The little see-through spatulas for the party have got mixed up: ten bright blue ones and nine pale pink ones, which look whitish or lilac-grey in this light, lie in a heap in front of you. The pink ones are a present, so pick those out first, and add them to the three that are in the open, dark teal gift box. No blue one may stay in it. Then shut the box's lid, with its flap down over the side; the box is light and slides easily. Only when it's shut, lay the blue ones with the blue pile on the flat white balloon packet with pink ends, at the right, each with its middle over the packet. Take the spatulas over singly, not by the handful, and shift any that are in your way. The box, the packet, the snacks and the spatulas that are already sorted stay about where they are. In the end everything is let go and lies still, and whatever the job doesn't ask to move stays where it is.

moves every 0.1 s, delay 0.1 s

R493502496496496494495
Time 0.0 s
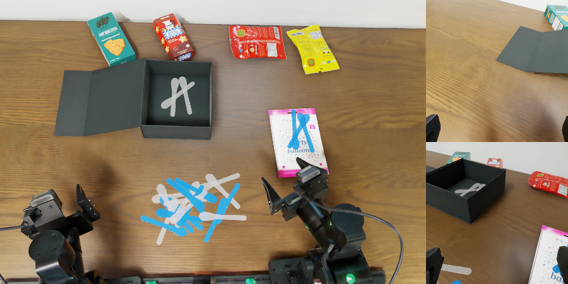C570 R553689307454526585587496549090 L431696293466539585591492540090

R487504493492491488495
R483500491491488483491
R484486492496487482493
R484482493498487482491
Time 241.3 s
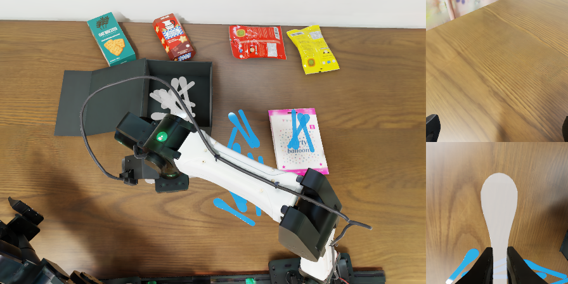C570 R492697305496600503490497599011 L400695281434546560567500574090

R502513545502511501491
R502516546502511501491
R502516546502511501491
R503515546502511501491
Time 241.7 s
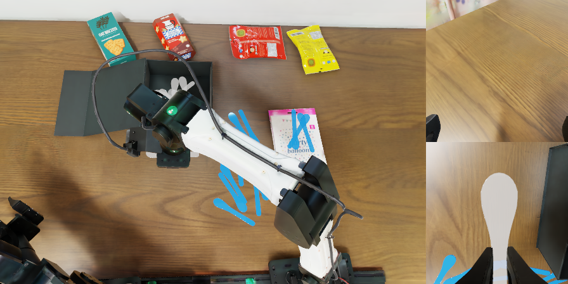C570 R492696318491599507500493600011 L400695281434546560567500574090

R503515547502511501491
R504515547502512502491
R504516547502512502491
R504516546502512502491
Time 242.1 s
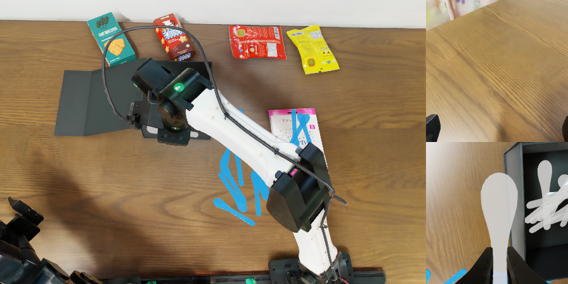C570 R492696332487598513510489599011 L400695281434546560567500574090

R503517546502512502491
R504518546502513502491
R505518547501513502491
R505520547502514502491
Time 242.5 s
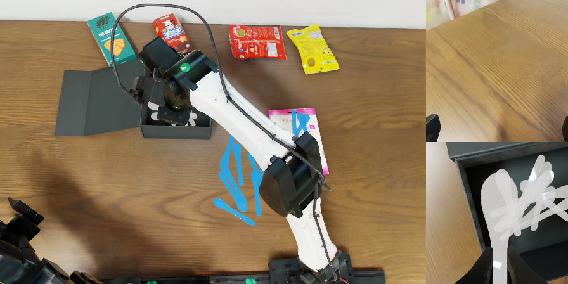C570 R491696346483597519521485597011 L400695281434546560567500574090

R506523546502515503491
R507535537498515500491
R507544531494515498491
R508552519492513496491
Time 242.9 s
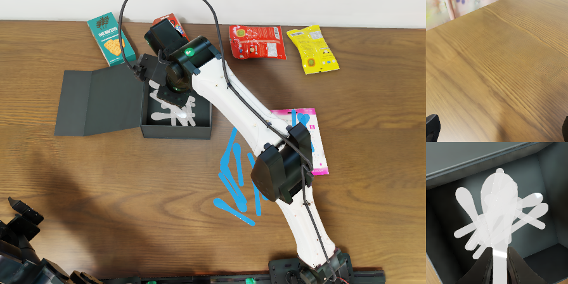C570 R490698359481595525533483593011 L400695281434546560567500574090

R508553511492511496491
R508546506493510496491
R508535506494508497491
R508535505494507496491
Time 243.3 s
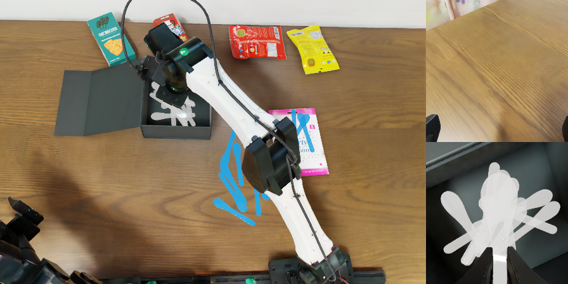C570 R490707361484597521540487591011 L400695281434546560567500574090

R508534505495506496491
R509533505495506496491
R509532504495506496491
R509531504495505497491
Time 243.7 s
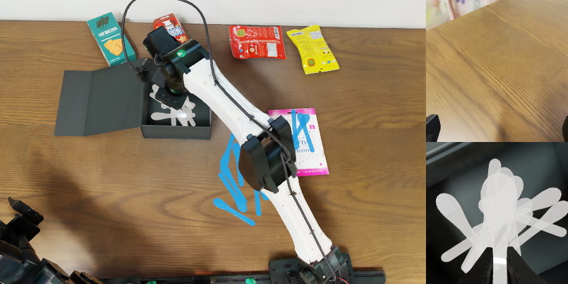C570 R490711361486597518542489590011 L400695281434546560567500574090

R509531504495505496491
R509529504495505497491
R510529504496505497491
R510528503496504497491
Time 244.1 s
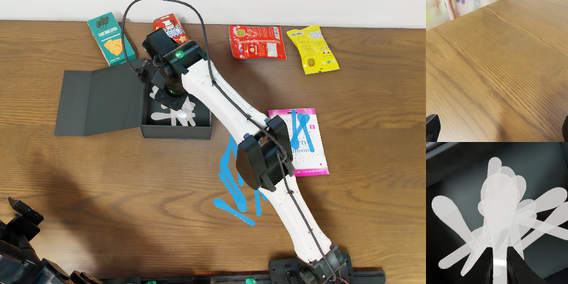C570 R490714361487598517543490590011 L400695281434546560567500574090

R510527503496504497519
R511528502496504496519
R511527502496504496514
R511527502496504496500
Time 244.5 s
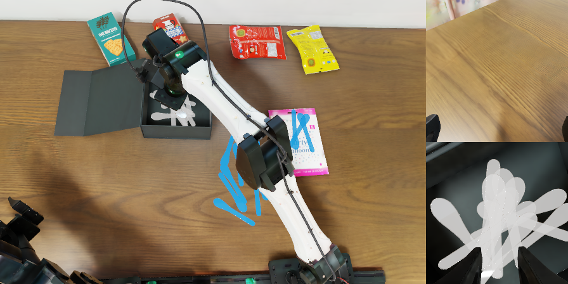C570 R490714362487597518544490589028 L400695281434546560567500574090

R511528502496503496500
R511527502496503496500
R511525501496503496500
R509518499497502497500
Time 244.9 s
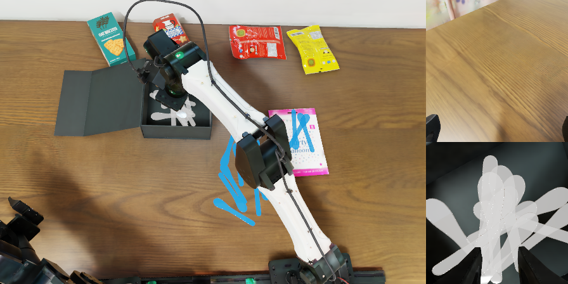C570 R491718362488598516545491589028 L400695281434546560567500574090

R505509499
R501502499
hold
hold
